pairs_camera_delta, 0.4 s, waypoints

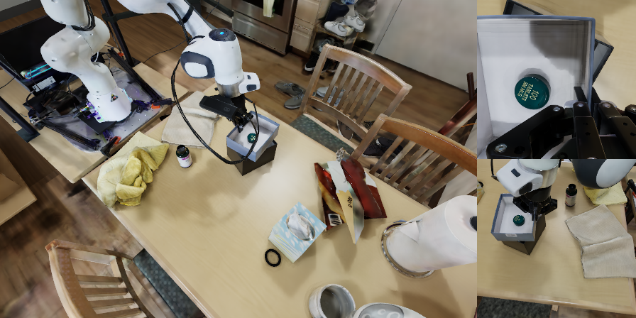R 2 -114 912, 13 63 77, -80 -39 46, 8. Camera 836, 0 -55 -83

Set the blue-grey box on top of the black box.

rotation rx=+0.1 ry=+0.0 rz=+0.1 grip=+2
